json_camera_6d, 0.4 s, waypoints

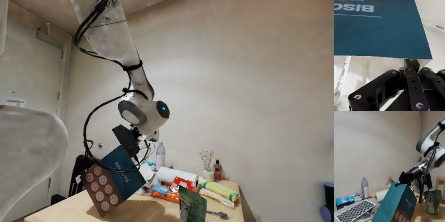R -218 175 685, -60 52 60, -57 -81 14, 5. Camera 450, 3 -100 8
{"arm": {"position": [-0.218, 0.175, 0.685], "rotation": [-0.559, 0.258, -0.788, -0.567, -0.812, 0.137], "gripper": 0.005}}

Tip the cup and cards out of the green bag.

{"arm": {"position": [-0.209, 0.195, 0.673], "rotation": [-0.846, 0.012, -0.533, -0.149, -0.965, 0.214], "gripper": 0.000}}
